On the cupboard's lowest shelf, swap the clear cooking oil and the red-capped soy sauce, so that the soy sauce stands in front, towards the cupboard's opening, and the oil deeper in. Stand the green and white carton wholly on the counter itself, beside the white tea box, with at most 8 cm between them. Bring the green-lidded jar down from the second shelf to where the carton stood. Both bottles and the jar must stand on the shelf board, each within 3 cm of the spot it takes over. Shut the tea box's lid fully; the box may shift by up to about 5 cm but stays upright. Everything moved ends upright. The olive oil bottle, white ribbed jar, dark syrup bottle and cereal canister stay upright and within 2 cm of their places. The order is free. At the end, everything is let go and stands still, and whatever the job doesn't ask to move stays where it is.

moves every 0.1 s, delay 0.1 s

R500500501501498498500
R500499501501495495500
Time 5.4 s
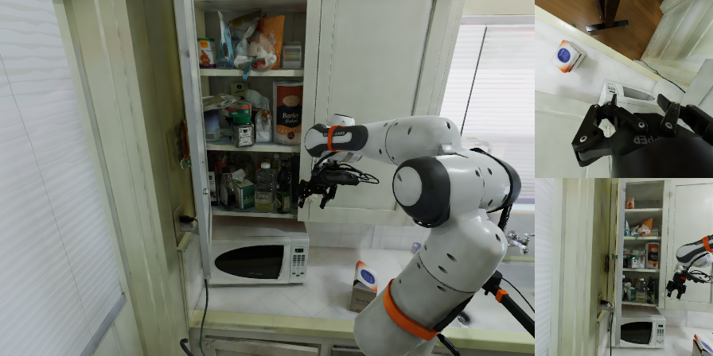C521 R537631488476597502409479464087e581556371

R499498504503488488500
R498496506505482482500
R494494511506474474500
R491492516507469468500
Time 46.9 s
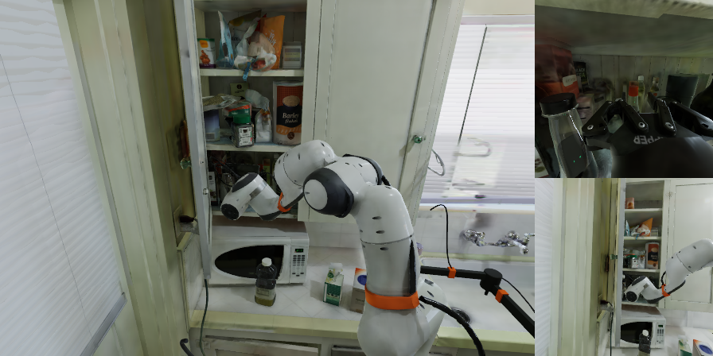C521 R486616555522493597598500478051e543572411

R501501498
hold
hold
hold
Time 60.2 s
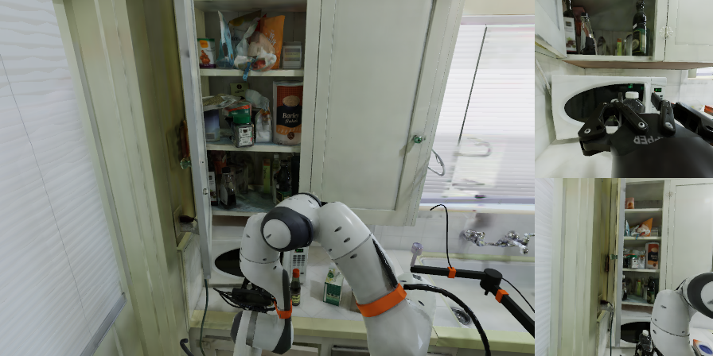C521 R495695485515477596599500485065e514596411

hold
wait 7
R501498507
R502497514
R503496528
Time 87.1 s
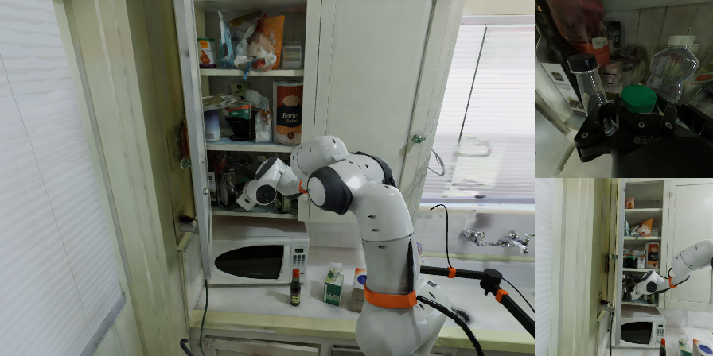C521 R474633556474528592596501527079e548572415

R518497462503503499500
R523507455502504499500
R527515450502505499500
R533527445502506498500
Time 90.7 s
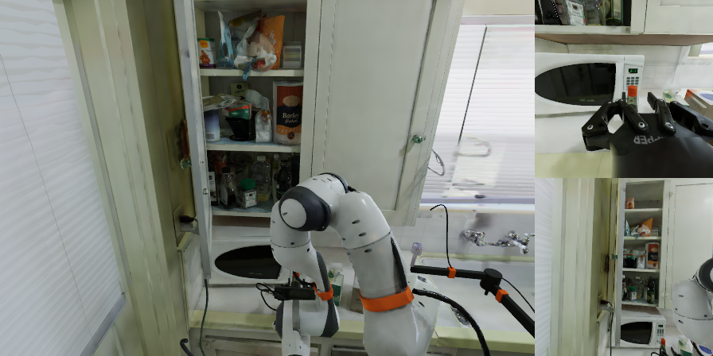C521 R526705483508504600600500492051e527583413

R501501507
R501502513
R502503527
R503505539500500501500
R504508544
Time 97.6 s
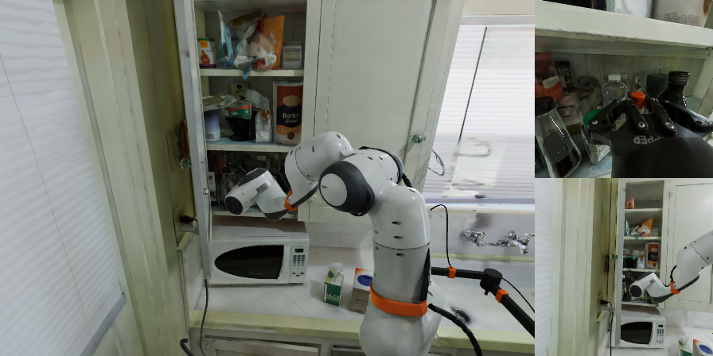C521 R497612545530501596595499470028e550564401

R488510508497499502490
R488511508497499502490
R488512508497499502490
R488513508497499502490
R488515508497499502490
R488516508497499502490
R488516508497498502490
R488515508498498502490
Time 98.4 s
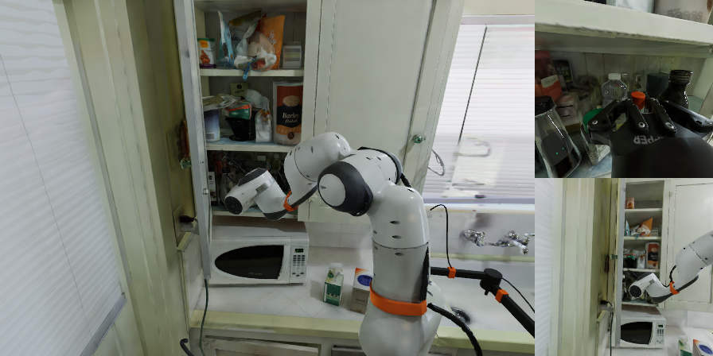C521 R497613545530501595595498470029e550565402

R488514508498499502490
R488513508498499502490
R488512508498499503490
R488511508498499503490
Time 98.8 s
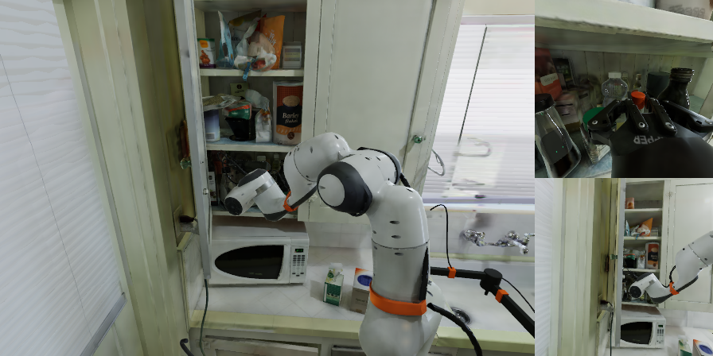C521 R497614545530502595595498470029e549565402

R489510507499499503490
R492507506
R495504504
R497501502
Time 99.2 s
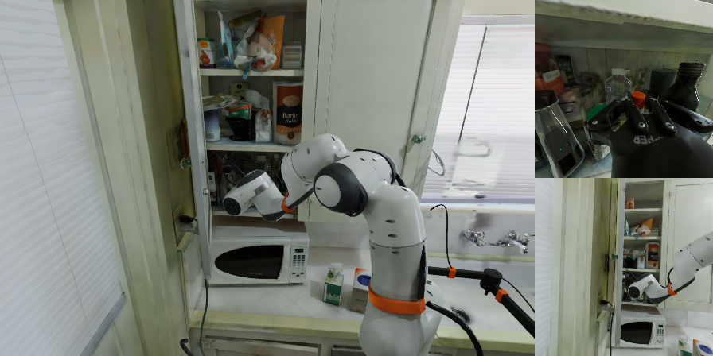C521 R495617547529503596596499471029e548566404

hold
hold
R501500498
R501500498
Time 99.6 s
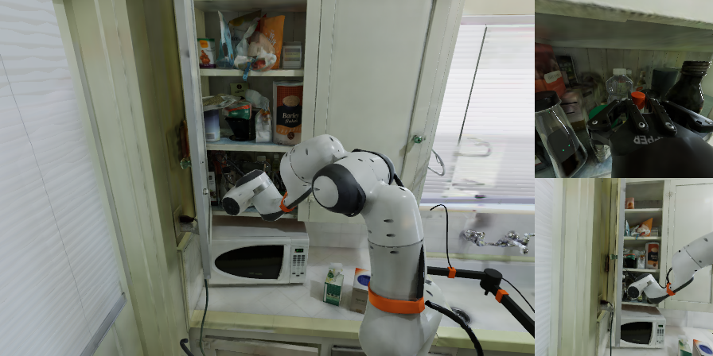C521 R494617548529504596596500471029e547567405

R502500498
R502500498
R502500498
R502500498
R502500498
R502500498499500499519
R501499498499500499519
R501498498500500499519
R501499498499500499513
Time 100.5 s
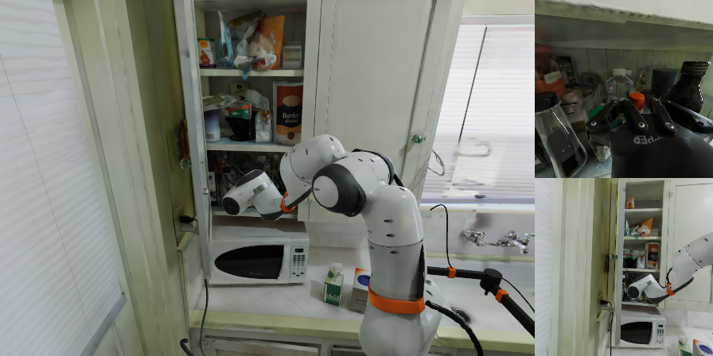C521 R494616548529503596596501471039e547567404

R499502493499498499500
R497504487499497499500
R497505479499496499500
R497505473499495499500
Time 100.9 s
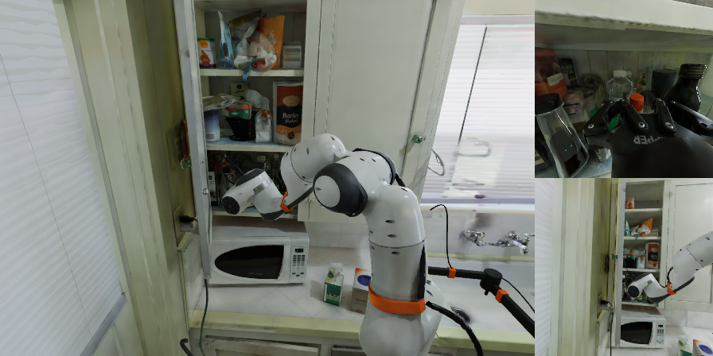C521 R494615546528503596596501472048e548566403

R498504463499492499500
R500503455499490499500
R501503446499488499500
R501502439499486499500
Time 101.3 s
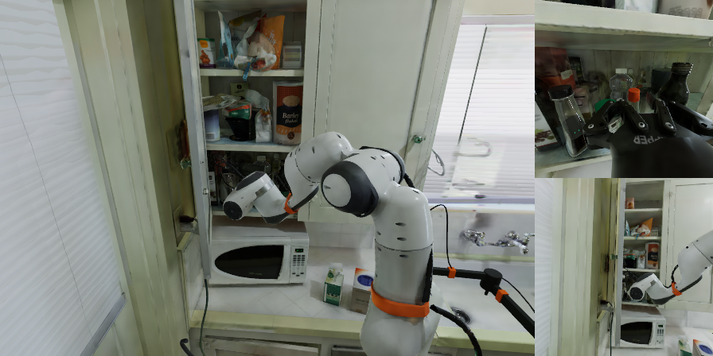C521 R492616538522504597597500478048e552563398

R497501449500487500500
R493500462501489500500
R495501477501493500500
R496502488501495500500
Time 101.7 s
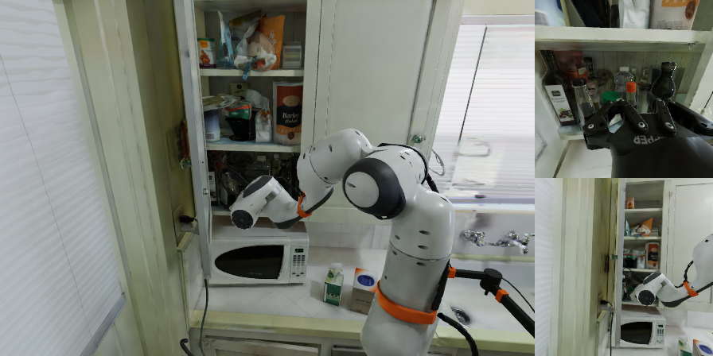C521 R491615525511505599599500489048e559558389

R497503494501497499500
R497502497
R497502498
R497501498
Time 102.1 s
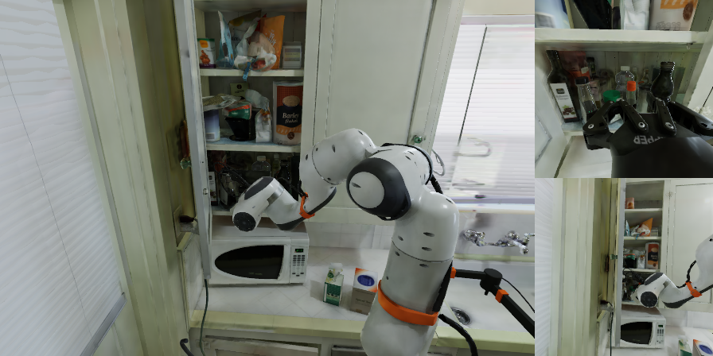C521 R490616523510504599600500490048e560558387

R497501499
hold
hold
hold
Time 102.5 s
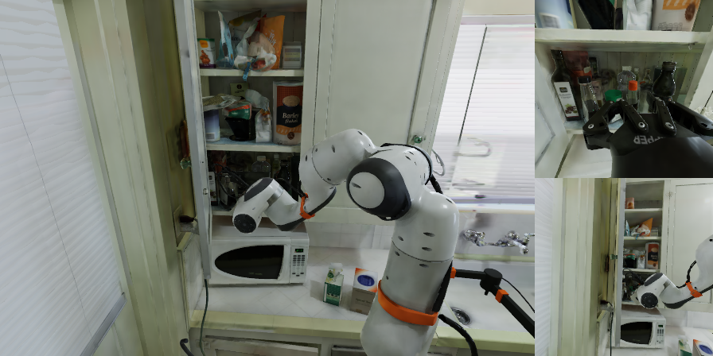C521 R489616523508504600600499492048e560558387

hold
hold
hold
hold
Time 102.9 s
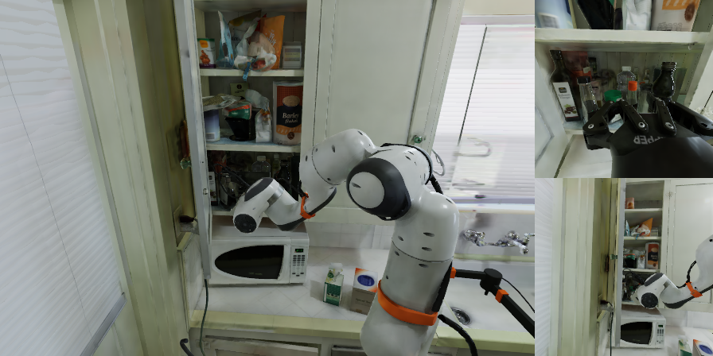C521 R490616523508503600600499492048e560558387

hold
hold
hold
hold
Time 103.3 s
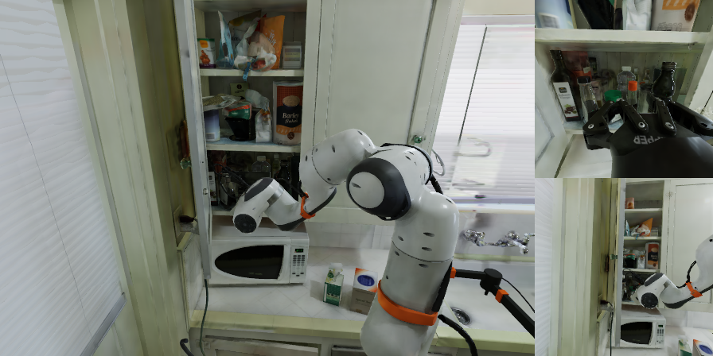C521 R490616523508503600600499492048e560558387

hold
hold
hold
hold
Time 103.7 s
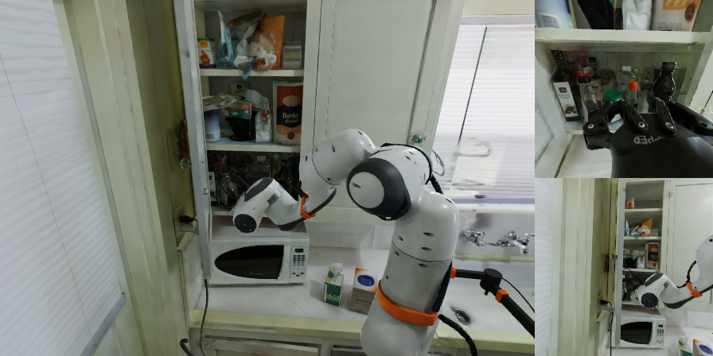C521 R490616523508503600600499492048e560558387

hold
hold
hold
hold
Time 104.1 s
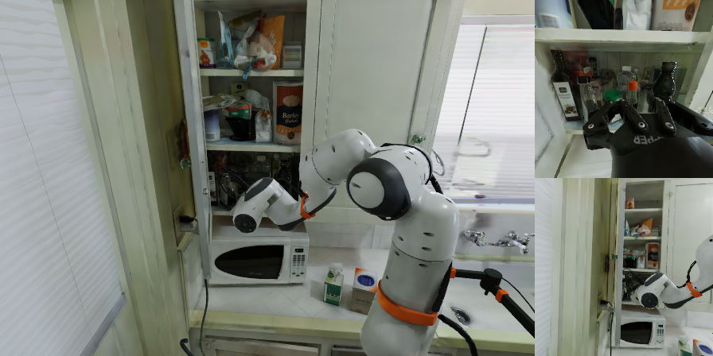C521 R490616523508503600600499492048e560558387

done
